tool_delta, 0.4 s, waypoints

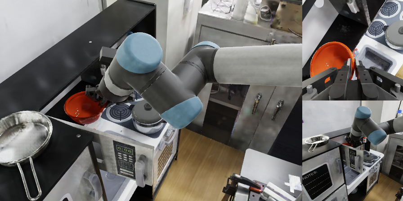R -127 501 511, -38 83 40, 92 34 17, 8. Camera 772, 0 70 72, 100 0 0

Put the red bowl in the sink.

R499567373500500500493
